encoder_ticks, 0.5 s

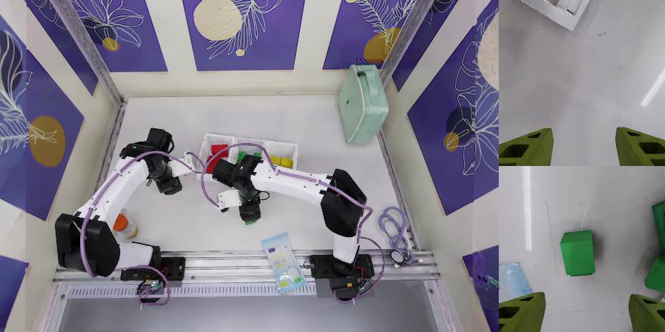R joints 61 107 86 -70 1 -37, 172 -8 96, 0 -1 -100, 99 14 0, 55. L joints -12 76 60 -61 2 54, 258 245 125, 20 -8 -98, -89 -42 -15, 40. Camera -164 -11 946, 50 0 -86, -1 -100 -1
2741,3261,3024,1257,2056,1623,55,1913,2915,2731,1357,2076,2664,40

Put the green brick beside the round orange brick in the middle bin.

2741,3262,3024,1255,2056,1623,55,1921,2880,2719,1380,2053,2645,40
